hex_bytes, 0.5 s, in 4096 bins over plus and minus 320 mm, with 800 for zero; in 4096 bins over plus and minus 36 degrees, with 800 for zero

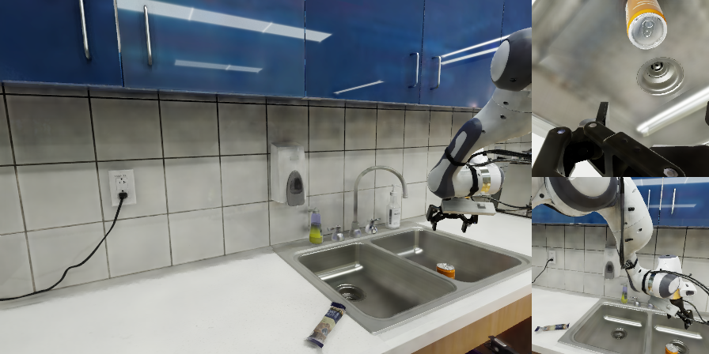R 665 339 920, 13 93 34, -94 1 33, 87. Camera 450, 0 13 99, 100 3 0

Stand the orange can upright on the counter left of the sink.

89A7C48C881F93F846012
